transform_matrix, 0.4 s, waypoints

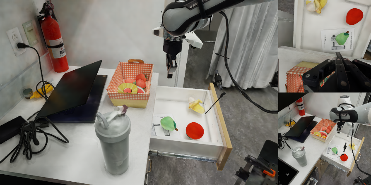R 624 -110 117, -3 1 -100, -70 72 3, 0. Camera 246 522 551, 53 -61 -59, -75 -67 1
matrix: -0.718 -0.696 -0.031 0.624 -0.696 0.718 0.008 -0.110 0.017 0.027 -1.000 0.117; gripper: 0.000

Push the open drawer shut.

matrix: -0.772 -0.635 -0.020 0.461 -0.635 0.770 0.056 -0.199 -0.020 0.055 -0.998 0.090
